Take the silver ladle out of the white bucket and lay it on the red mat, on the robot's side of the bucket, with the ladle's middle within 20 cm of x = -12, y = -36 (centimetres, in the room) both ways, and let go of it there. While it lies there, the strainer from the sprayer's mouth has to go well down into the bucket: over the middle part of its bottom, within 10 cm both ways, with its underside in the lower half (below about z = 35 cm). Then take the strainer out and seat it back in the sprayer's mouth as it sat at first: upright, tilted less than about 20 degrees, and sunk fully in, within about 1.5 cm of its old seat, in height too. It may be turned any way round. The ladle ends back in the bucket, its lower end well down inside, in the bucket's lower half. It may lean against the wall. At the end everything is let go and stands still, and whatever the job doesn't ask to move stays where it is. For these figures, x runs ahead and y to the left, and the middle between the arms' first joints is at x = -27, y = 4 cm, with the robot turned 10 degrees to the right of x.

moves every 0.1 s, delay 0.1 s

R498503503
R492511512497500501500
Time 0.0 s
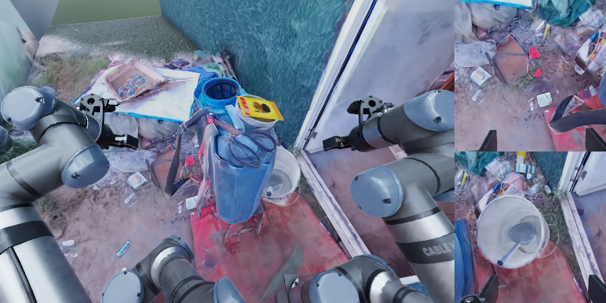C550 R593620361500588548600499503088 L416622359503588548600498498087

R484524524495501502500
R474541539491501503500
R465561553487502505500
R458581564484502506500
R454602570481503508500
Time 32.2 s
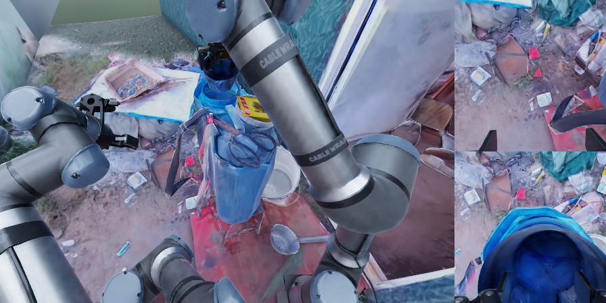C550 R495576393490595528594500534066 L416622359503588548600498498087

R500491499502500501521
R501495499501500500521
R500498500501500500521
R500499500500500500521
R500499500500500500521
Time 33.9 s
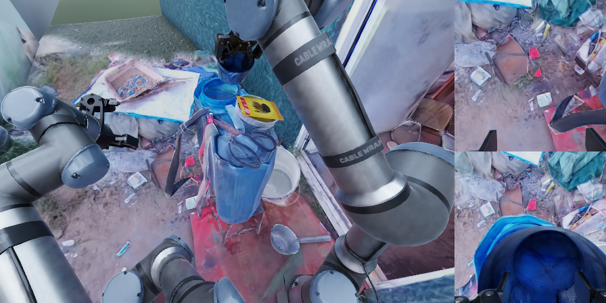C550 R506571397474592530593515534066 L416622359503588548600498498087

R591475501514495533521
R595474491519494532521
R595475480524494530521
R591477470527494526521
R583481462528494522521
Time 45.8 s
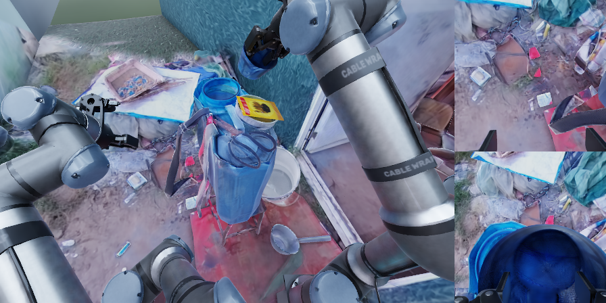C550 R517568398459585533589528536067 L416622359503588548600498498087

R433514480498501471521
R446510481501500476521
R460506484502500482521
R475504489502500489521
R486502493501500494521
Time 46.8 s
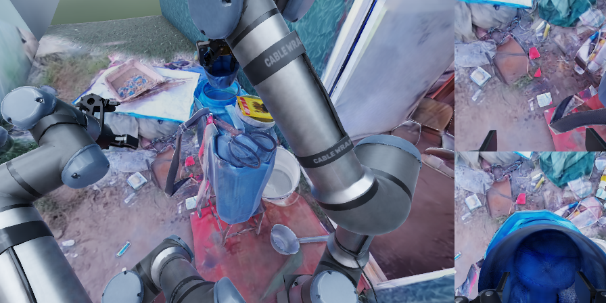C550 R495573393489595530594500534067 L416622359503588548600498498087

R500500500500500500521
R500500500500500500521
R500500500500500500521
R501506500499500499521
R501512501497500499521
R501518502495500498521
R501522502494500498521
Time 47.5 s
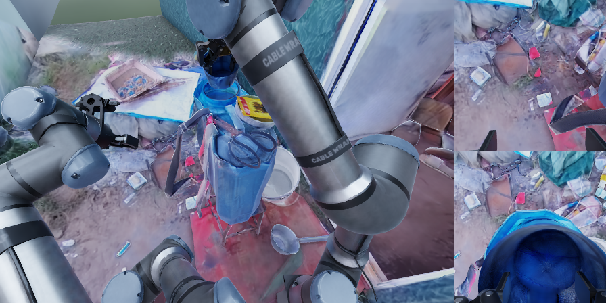C550 R495574393490595529594500534067 L416622359503588548600498498087

R500522502494500498521
R500523503494500498521
R500524503493500497521
R500525504493500497521
R500525504493500497521
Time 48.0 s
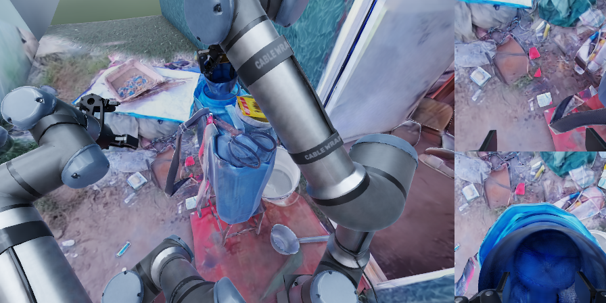C550 R495581394492597523594500534067 L416622359503588548600498498087

R500520503494500498521
R500519503494500498521
R500518502494500498521
R500518502494500498521
R501517502495500498521
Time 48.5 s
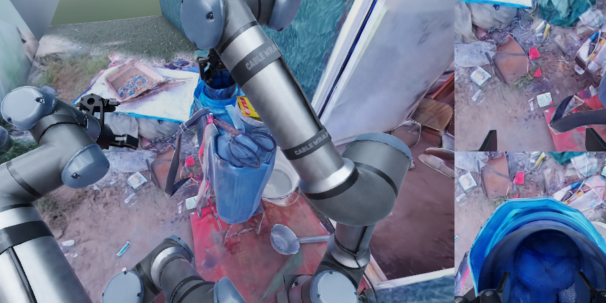C550 R495587395494598517594500534067 L416622359503588548600498498087

R501516502495500498521
R501514502496500498521
R500513502496500498521
R500512501496500498521
R500511501497500499521
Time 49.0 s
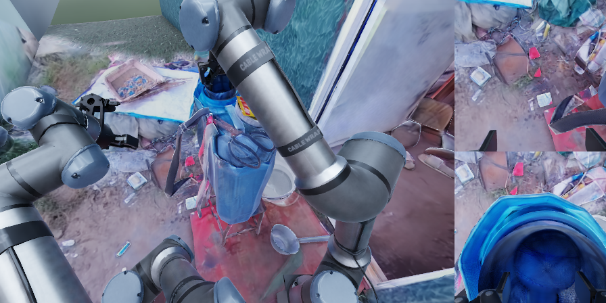C550 R495591395496599512594500534067 L416622359503588548600498498087

R500510501497500499521
R501509501497500499521
R501509501497500499521
R501508500497500499521
R501507500498500499521
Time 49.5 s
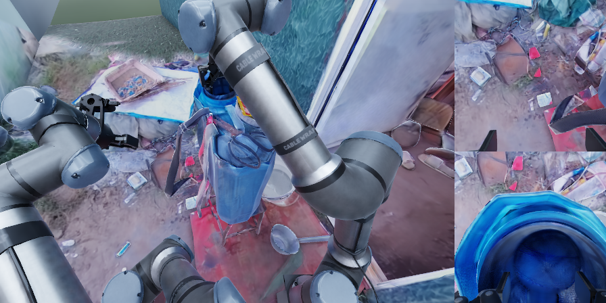C550 R496594395497599510594500534067 L416622359503588548600498498087

R500506500498500500521
R500506500498500500521
R500506500498500500521
R500506500498500499521
R500505501499500499521
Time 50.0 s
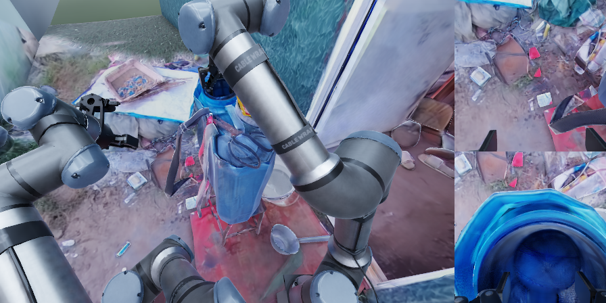C550 R496595395497600508594500534067 L416622359503588548600498498087

R500505500499499499521
R500504500499499500521
R500504500499499500521
R500505500499500500521
R500504501499500500521
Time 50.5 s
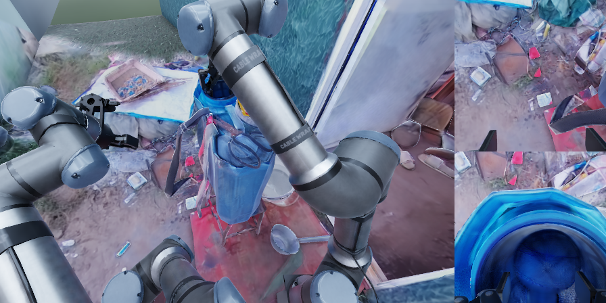C550 R496597395498600507594500535067 L416622359503588548600498498087

R501503501499500500521
R501503501499500500521
R501504500499500500521
R500503500499500500521
R500503500499500500481
R500501500499500500481
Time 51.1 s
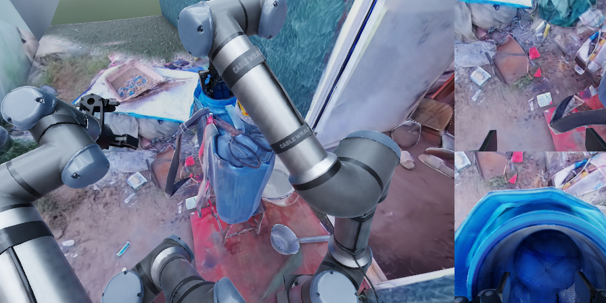C550 R496598396498600506594500534067 L416622359503588548600498498087

R500501500499500500481
hold
hold
R500500500500500500491
hold
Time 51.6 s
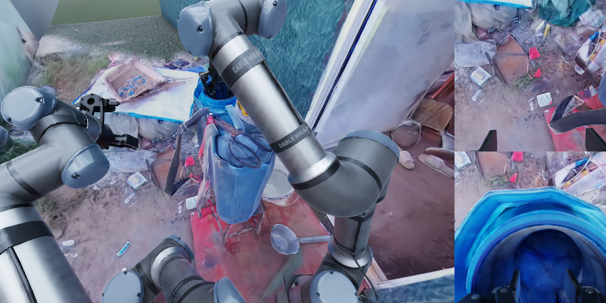C550 R496598396498600505594500534048 L416622359503588548600498498087

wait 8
R499485498506500502500
R499456495518500507500
R499441493523500510500
R500448493521500509500
R501462495515500506500
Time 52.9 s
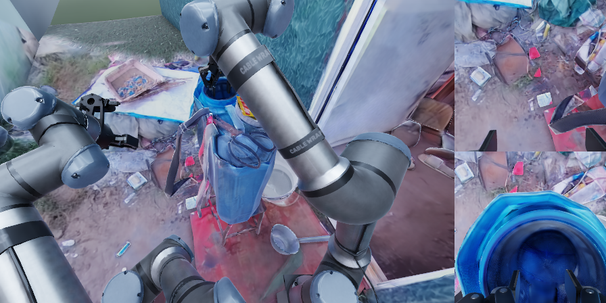C550 R495591395494599516594500535048 L416622359503588548600498498087

R501479497508500504500
R500490498504500502500
R500496499
hold
hold
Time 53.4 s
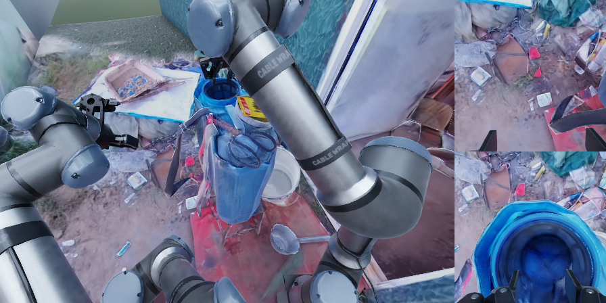C550 R496583394490596526594500535048 L416622359503588548600498498087

hold
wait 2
R505500503
R520499508501499500500
R542497516502497500500
R569496522504496501500
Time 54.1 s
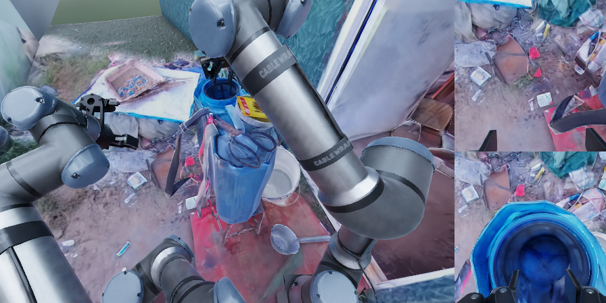C550 R497583394490596526594500535048 L416622359503588548600498498087

R597495527507494501500
R621496526509493501500
R600498519508494501500
R613500514510493500500
R624502506511492499500
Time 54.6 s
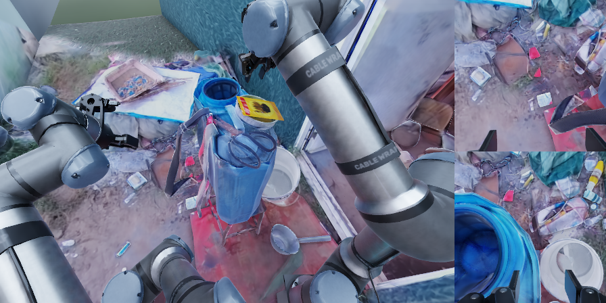C550 R528582401488594533591498541048 L416622359503588548600498498087

R600503503509494499500
R612505495511493497500
R618508487512493496500
R625512478514493494500
R599510480511494495500
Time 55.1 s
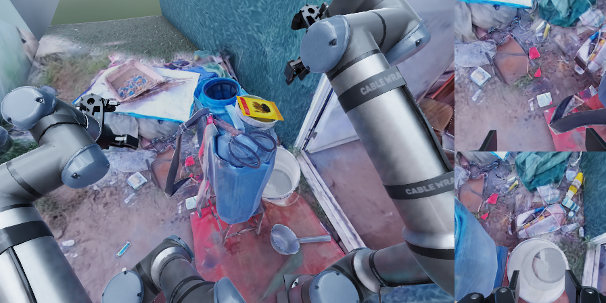C550 R562583399488590542588490546048 L416622359503588548600498498087

R594512475511495494500
R584513473510495494500
R575513473509496494500
R559511477508497495500
R540507483505498496500
